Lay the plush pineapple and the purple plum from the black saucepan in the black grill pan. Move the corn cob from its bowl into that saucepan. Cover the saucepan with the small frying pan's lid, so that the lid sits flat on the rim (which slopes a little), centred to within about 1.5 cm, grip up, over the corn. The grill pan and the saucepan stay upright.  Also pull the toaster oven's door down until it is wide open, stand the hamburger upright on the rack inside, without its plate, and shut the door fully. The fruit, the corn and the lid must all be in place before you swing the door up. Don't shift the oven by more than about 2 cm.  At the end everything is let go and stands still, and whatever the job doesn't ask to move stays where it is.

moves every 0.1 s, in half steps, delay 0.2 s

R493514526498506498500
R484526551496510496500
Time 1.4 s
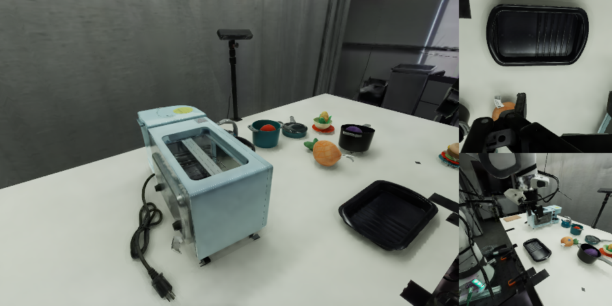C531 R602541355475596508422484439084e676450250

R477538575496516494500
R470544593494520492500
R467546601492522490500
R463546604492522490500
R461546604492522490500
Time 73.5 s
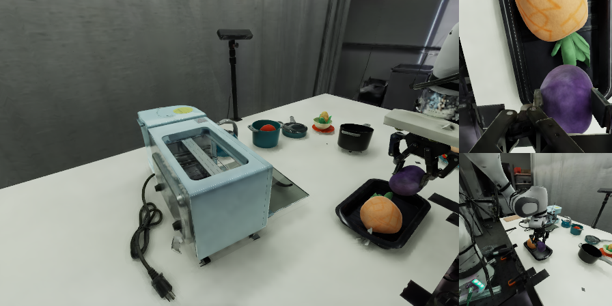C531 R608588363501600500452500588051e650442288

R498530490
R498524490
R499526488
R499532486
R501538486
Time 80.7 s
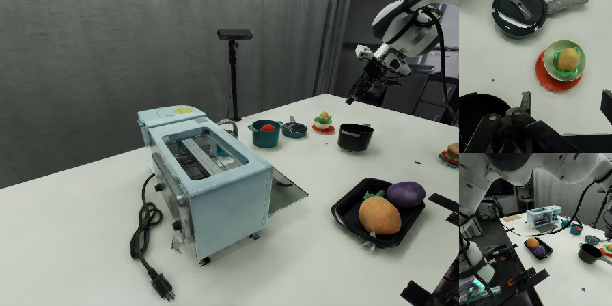C531 R615572477457587524540495591074e635481346

R471528531493510512500
R471528529493510512500
R471528529491510512500
R469528525491510512500
R469528519494508510500
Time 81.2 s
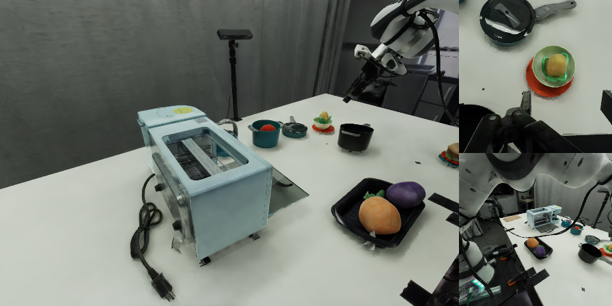C531 R615572481456586526544495590074e636485348

R469528513494506508500
R468528507494506508500
R468526507494506508500
R470526505494506508500
R476524505494504506500
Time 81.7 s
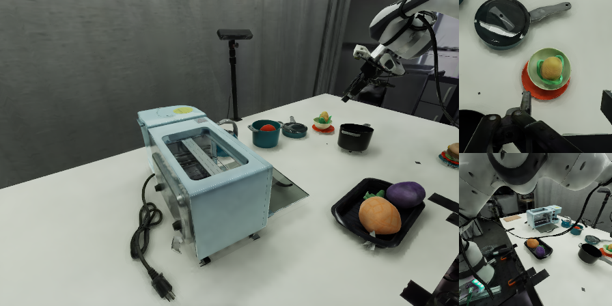C531 R614573483455585526546497589074e637488350

R484518503496502504500
R494508504
hold
R502494500
R502494498
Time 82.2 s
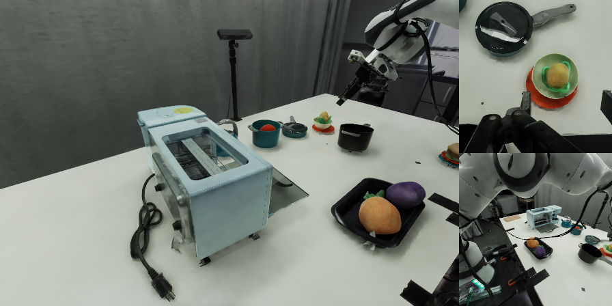C531 R611576484453585525547500588074e636491351

R500496496
R498498496
R498498494
R498498494
R500498496
R500498496
R500498496
R500498496
R500498496
R500498496
R500498496
R500500496
R500500496
R500500494
R500502494
R500502496
hold
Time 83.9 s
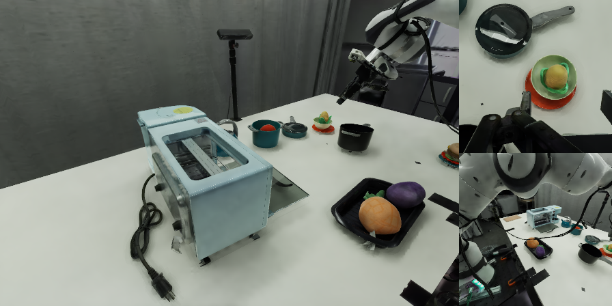C531 R611575484453585525547500588074e637491351

hold
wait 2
R490522510
R475542519
R465562526
R460576536502498498500
